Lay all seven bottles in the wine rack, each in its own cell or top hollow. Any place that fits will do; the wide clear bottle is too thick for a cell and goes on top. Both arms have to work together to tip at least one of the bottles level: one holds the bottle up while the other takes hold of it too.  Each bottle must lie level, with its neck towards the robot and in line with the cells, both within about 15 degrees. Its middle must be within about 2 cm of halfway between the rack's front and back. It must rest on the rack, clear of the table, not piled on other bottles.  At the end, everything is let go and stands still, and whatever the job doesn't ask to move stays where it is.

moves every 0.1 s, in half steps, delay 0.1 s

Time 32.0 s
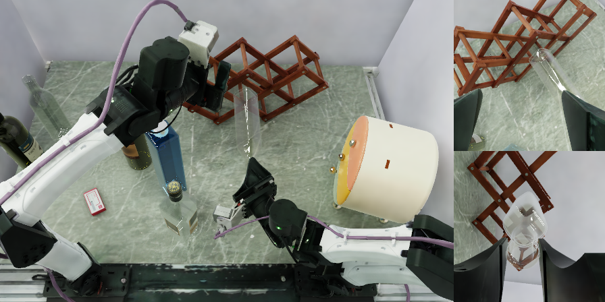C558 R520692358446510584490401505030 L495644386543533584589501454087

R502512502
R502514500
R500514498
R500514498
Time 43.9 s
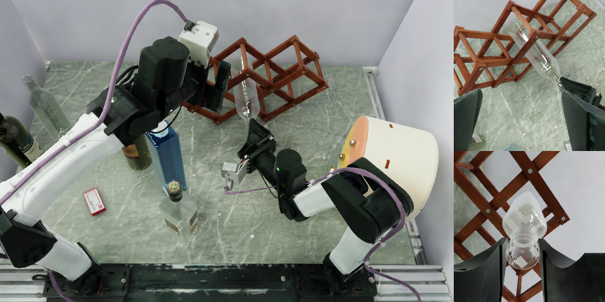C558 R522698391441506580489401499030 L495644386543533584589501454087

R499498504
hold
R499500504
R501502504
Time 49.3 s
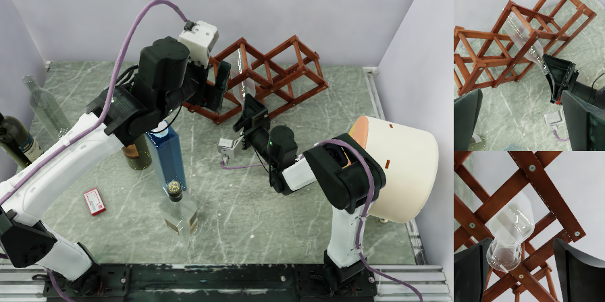C558 R519699410441502581489401495063 L495644386543533584589501454087

R502544491483500497500
R502542491485500497500
R503536493487500496500
R501524496491500498500
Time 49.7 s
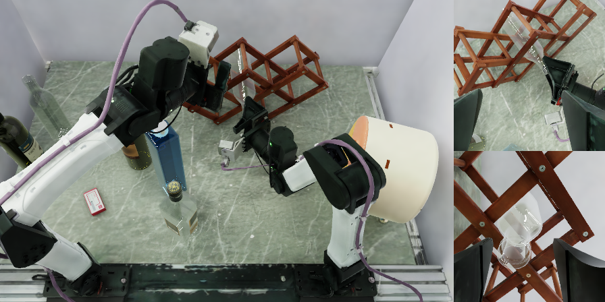C558 R520702409441506581488401499063 L495644386543533584589501454087

R500514498
R498508500
hold
hold
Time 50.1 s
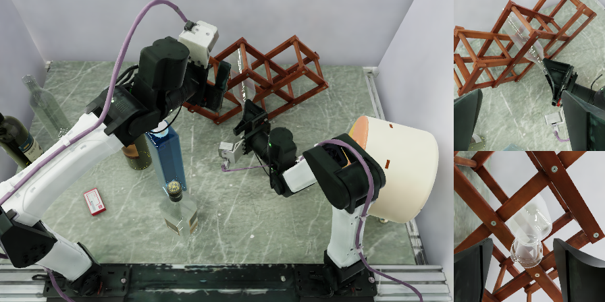C558 R520705409441509581487401502063 L495644386543533584589501454087

R500494500
R500492500
R500492500
R500492502
R500492502
R500492500
R500492500
R501484485505500503500 L482498491496508501500
R504474471507500507500 L464496483493518504500
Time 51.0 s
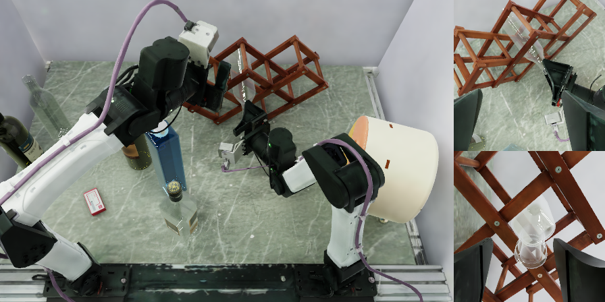C558 R520706409441510580487401503064 L495644386543533584588501453087

R505482446500504508500 L438486478493524504500
R508480427492506512500 L413474473495524505500
R503480424488506513500 L416466466496524503500
R498482441479508516500 L419464461498526502500
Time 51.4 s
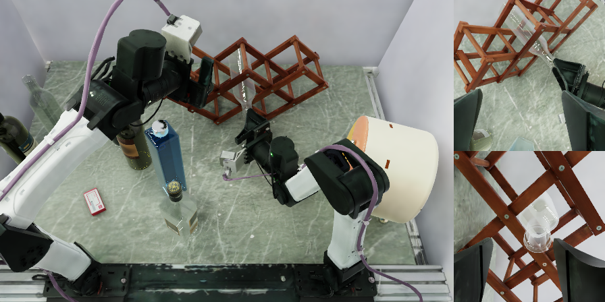C558 R521707400442512580488401506064 L486643387548537580586499449087

R496490462471512518500 L423468462498526502500
R496498472465514517500 L428468465498526502500
R493498473461514518500 L425460462500526502500
R487492474459514518500 L426454458504526499500
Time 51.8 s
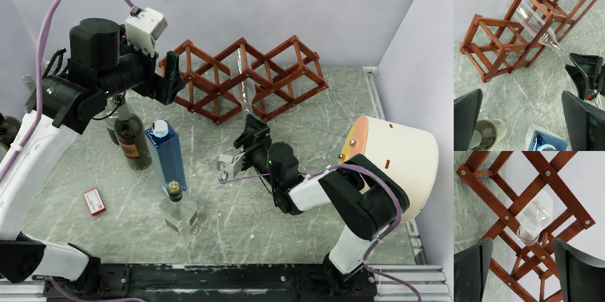C558 R519703393443515581497401516064 L473640385553538576582498443087

R484486479461514518500 L430456455504526499500
R478470480464514522522 L427460453506524499500
R478464480462516522522 L429460453506524499500
R481466477463516520517 L434464456506522499500
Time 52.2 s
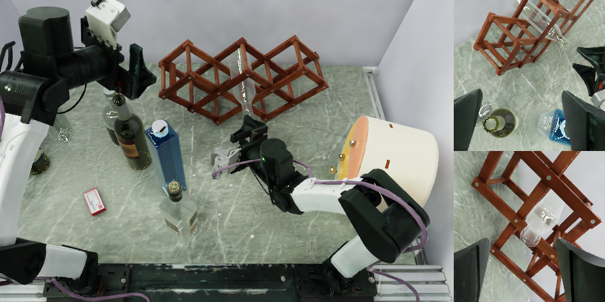C558 R516700390445523580508406532077 L459635384557537573580497439087

R478454474462516522500 L433464462506514501500
R480446469460518522500 L435466470508510500500
R484452471463516520500 L447476478506506501500
R483444467462518522500 L470488484502506500500
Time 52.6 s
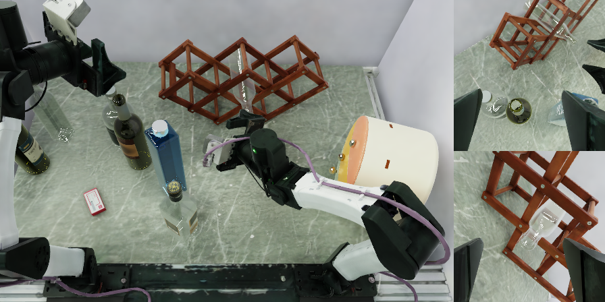C558 R511692386446529579520413546086 L445630382558533575579499439087

R484444460459518520500 L497496484500510500500
R486450462463516518500 L507498486498510500500
R485438456465516519500 L508498488498508500500
R488438451463518520500 L508498490498508500500
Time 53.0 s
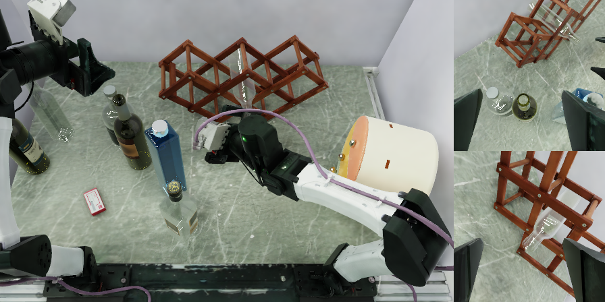C558 R506682382447536577532424557086 L442629381558532575579499439087

R491442455467518517500 L506500491498506500500
R486434452465518521500 L506500491
R488438451463520520500 L503500493
R491450455465518517500 L501500496
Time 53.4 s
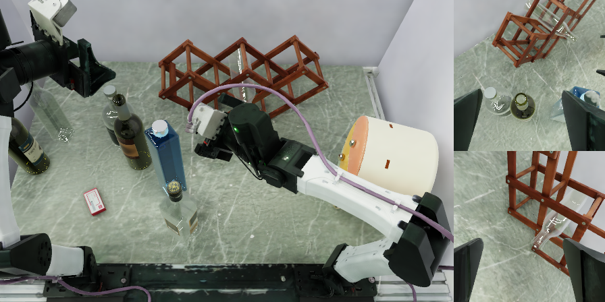C558 R503672376447541575543437565086 L443629380560533573578499437087

R482452453463520518500
R478464451458520515500
R479478457463518509500
R473474456462520512500
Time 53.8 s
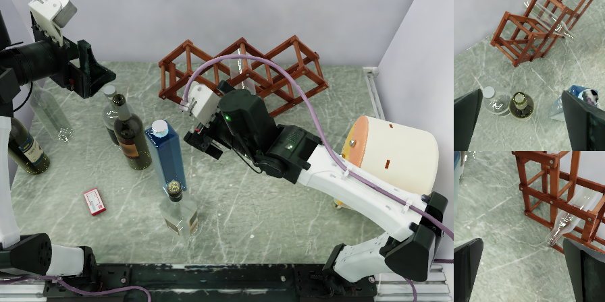C558 R498661370447545572555454570086 L443628380560533573577499436087

R470474453460524514500
R476480462467520511500
R466484462466524513500
R464494460462528512500
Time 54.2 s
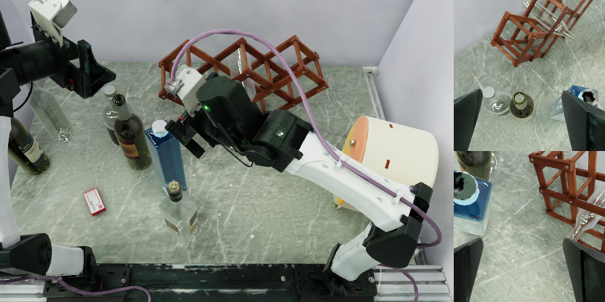C558 R491654364447551568563470572086 L443628380560533573577499436087

R448496465460530514500
R445506468464528513500
R462518473467526509500
R480518482476522503500
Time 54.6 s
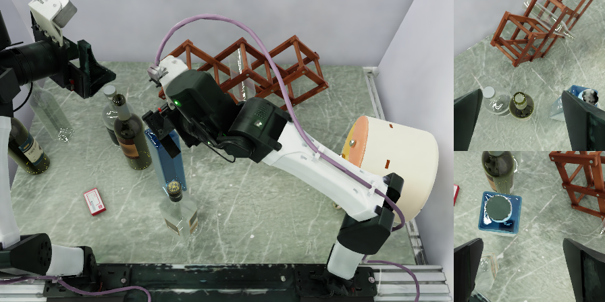C558 R481652360449558564572488568086 L443628380560533573577499436087

R485512489484516503500
R489510494490512502500
R487508496494510501500
R484504499496508501500
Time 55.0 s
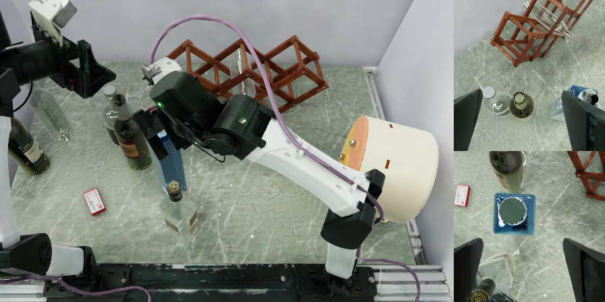C558 R477655359452562562577497564086 L443628380560533573577499436087

R484504499498506498500
R485504499
R488504500500506498500
R490504500
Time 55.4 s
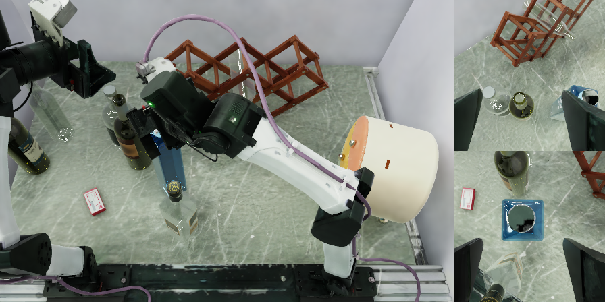C558 R473656359452563561578499562086 L443628380560533573577499436087

R496502501
R500500500
hold
R504498499
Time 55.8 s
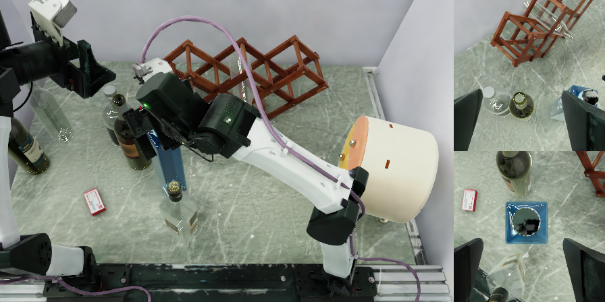C558 R472656359452563561579500561086 L443628380560533573577499436087

R504498499
R504498499
hold
hold
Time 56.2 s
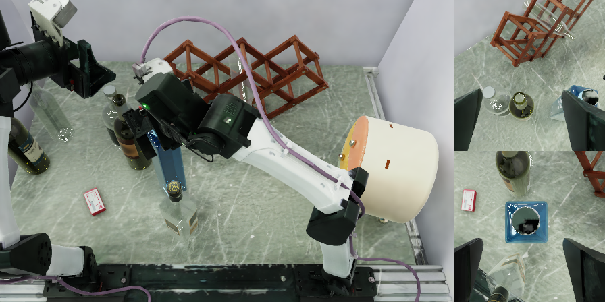C558 R472656358453563562579499561086 L443628380560533573577499436087

R502502502
hold
hold
hold
